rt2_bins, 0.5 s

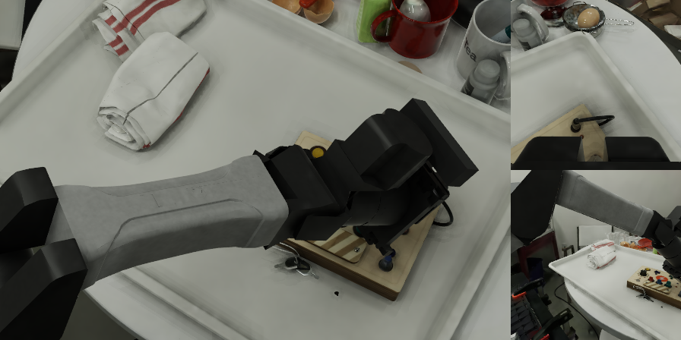R 578 -289 57, 67 -33 -67, -44 -90 0, 0. Camera 169 -383 817, 41 31 -86, 60 -80 0

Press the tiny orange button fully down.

0 127 129 118 131 133 128 255
